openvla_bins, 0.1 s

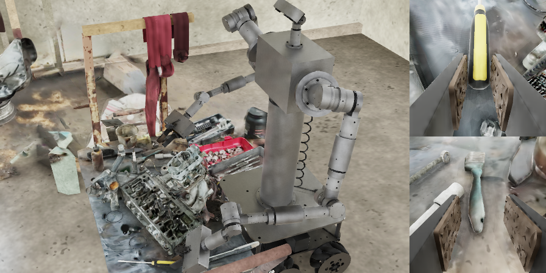R -202 27 2206, -67 73 -13, -61 -45 66, 36. L -105 443 1623, -66 49 56, 8 -70 71, 18. Camera 1317, 0 -83 -56

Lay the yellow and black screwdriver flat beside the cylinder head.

128 128 128 128 128 128 115 129 130 129 128 128 128 0
